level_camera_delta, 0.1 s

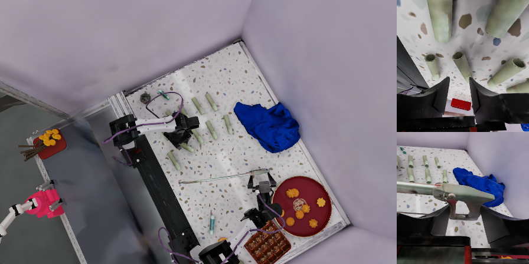R 284 1263 14, -9 13 99, 97 -21 12, 70. L -83 1384 158, -9 97 -22, 72 22 66, 46. Camera 1434, 0 99 16, 100 0 0

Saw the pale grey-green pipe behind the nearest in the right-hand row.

R500500500500500500460 L500513509504499499501
